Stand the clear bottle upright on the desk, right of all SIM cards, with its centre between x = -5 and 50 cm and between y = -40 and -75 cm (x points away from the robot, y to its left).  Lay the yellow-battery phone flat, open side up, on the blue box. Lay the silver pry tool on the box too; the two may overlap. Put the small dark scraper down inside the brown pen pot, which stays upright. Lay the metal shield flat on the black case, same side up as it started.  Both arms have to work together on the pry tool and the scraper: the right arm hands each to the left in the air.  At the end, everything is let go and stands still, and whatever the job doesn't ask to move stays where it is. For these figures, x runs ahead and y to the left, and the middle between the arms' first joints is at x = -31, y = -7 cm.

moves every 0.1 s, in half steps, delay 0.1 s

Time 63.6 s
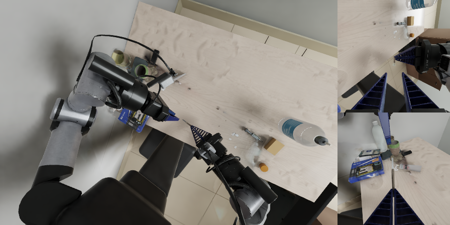C605 R491645214431544558568511572005e541614109 L481631226559569459556428458032e390610229

L523530477
L527534476e501508494
L522530480e500504497
L513524487
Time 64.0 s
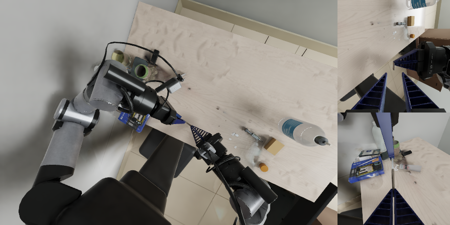C605 R491645214431544558568511572005e541614109 L486637221559569459555428458032e391611228

L508512494500500500486
L503504498500500500486
L500502500500500500475
L500502500500500500481
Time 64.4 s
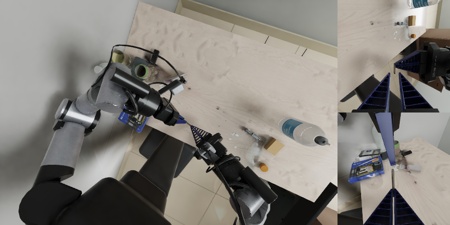C605 R491645214431544558568511572005e541614109 L487638221559569459555428458006e392612228

L502502499500500500495
L500502500
L500500500
hold
R500500500500500500522
R500500500500500500522
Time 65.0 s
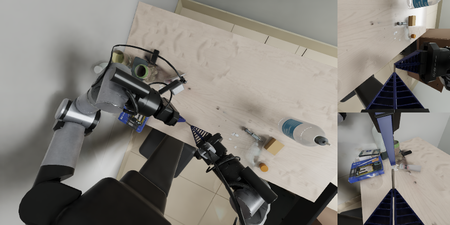C605 R492645214431544558568511572011e542614108 L487638221559569459555428458001e392612228

R513492490500500500519
R527484479500500500506
R549480462499504498507
R563480451499508498505
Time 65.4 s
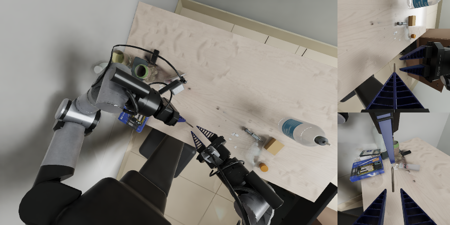C605 R497642210432544559569511571032e542612103 L487638221559569459555428458001e392611228

R580492447500516500500 L491498517500500503500
R589504445500524500500e475494416 L481496538501502504500
R584512449497526500500e465502423 L469490570503502508500
R574510455498524501500 L461488589503502513500
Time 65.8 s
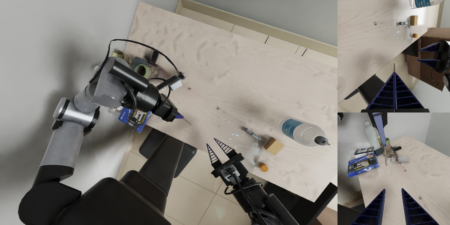C605 R515642199442544568579511560034e541608089 L483638228556572458557430457001e392607231

R554506465501518502500 L453488603506500518500e505428545
R539506475500514500500 L446490606507498522500e503420543
R519502488500506500500 L435498605511494530500
R505500496e487516503 L431502600512492531500
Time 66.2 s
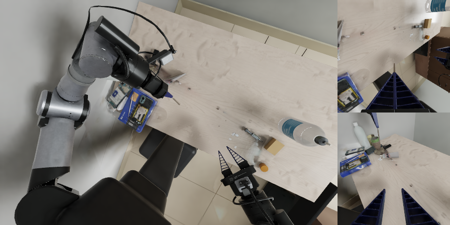C605 R523643194449544574584511552034e537608081 L471637249543582463568443454001e394594239

Re485520507 L426508591517488538500
L421514587521484542500e504438518
L425518569523482543500e496444514
L423522558525478544500
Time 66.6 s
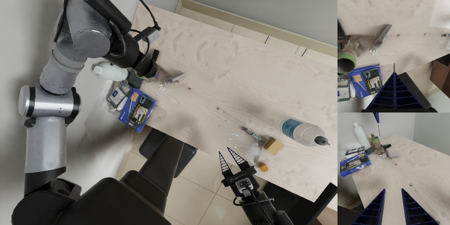C605 R523643194448544574584511552034e535610082 L455640267520596479586473457001e396584242

L432526540523480543500
Re489516506 L436524532522480541500
Re488518507 L443524522521482537500
L450524514522484534500e502478503
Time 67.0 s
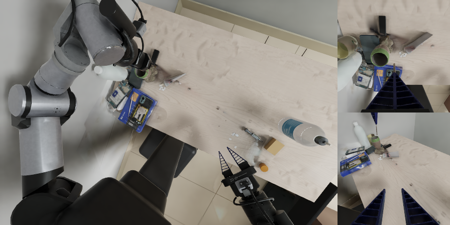C605 R523643194448544574584511553034e534611082 L441646274491600496595507470001e396580243

L465518507515488526500e504474505
L472510509512492519500
L487504505506496508500
hold
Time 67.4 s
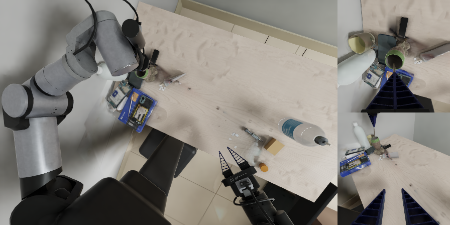C605 R523643194448544574584511553034e534611082 L435649275478597504595523477001e397577243

hold
hold
hold
L496516498
L492536499500500497500
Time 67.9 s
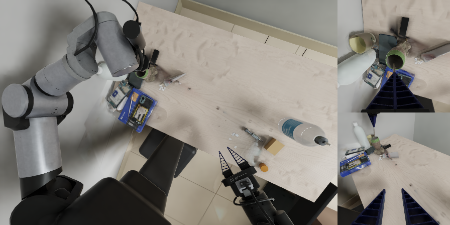C605 R523643194448544574584511553034e534612082 L435650275478597504595522477001e396578243

L485554497
L482562494e485510497
L483564491e489510499
L481558495
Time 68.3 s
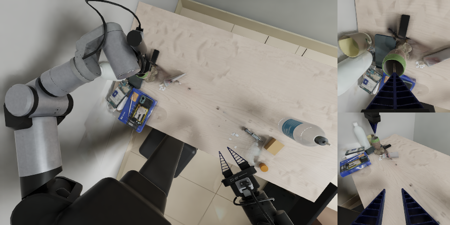C605 R523643194448544574584511553034e534612082 L433662274479598504595521477001e394581243

L486546496
L491534495
L496516498500500500514
L499506498500498500513
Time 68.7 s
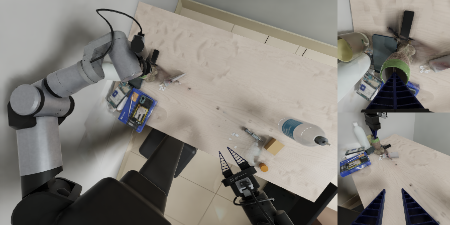C605 R523643194448544574584511553034e534612082 L430669273479598504595522477004e393583242

L502502499500500500508
hold
hold
hold
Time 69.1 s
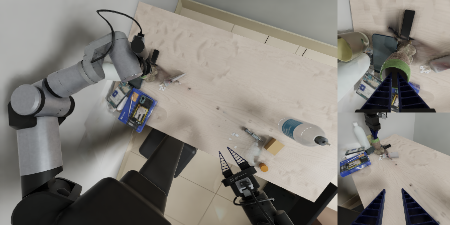C605 R523643194448544574584511553034e534612082 L430669273479598504595522477013e393583242

L505480503
L509460505
L546460497503504495500
L576474484504510489500
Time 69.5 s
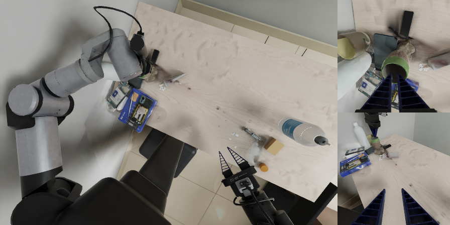C605 R523643194448544574584511553034e534612082 L434663273479598505595521477013e395583242

L601496467504516486510
L607512462506516485510
L607530454505518483508
L601538457505518483500
